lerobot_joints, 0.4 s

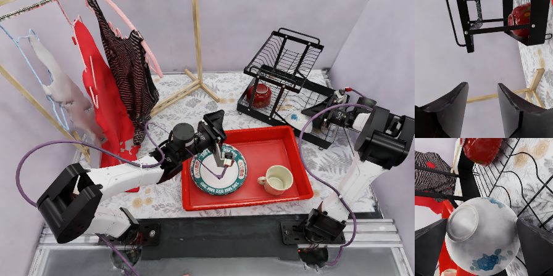R joints -29 124 71 0 -75 16, 433 -356 82, 60 77 -20, 19 -39 -90, 91. L joints -46 81 39 33 8 94, 318 -9 232, 59 -79 -15, -4 16 -99, 39. Camera -128 22 850, 52 2 -86, 0 -100 -3
{"right_j1.pos": -29.4, "right_j2.pos": 123.8, "right_j3.pos": 71.4, "right_j4.pos": 0.1, "right_j5.pos": -75.2, "right_j6.pos": 16.2, "right_grip.pos": 100, "left_j1.pos": -46.3, "left_j2.pos": 81.1, "left_j3.pos": 39.2, "left_j4.pos": 33.0, "left_j5.pos": 7.6, "left_j6.pos": 94.4, "left_grip.pos": 43}

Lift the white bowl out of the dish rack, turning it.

{"right_j1.pos": -29.6, "right_j2.pos": 121.8, "right_j3.pos": 69.1, "right_j4.pos": 0.2, "right_j5.pos": -74.7, "right_j6.pos": 18.4, "right_grip.pos": 100, "left_j1.pos": -46.3, "left_j2.pos": 81.1, "left_j3.pos": 39.2, "left_j4.pos": 33.0, "left_j5.pos": 7.6, "left_j6.pos": 94.4, "left_grip.pos": 44}
